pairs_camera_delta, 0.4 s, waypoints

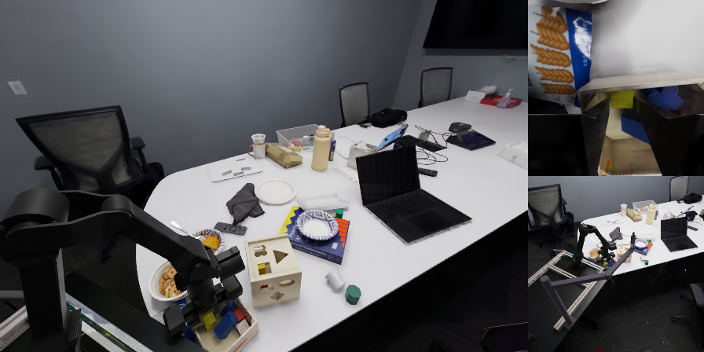R -146 375 573, -1 84 54, 82 -30 49, 34. Camera 667, -4 -84 -54

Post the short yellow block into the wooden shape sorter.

position x=-1 y=+10 z=+9 rotation rx=+0.1 ry=+0.1 rz=+0.1 grip=-1
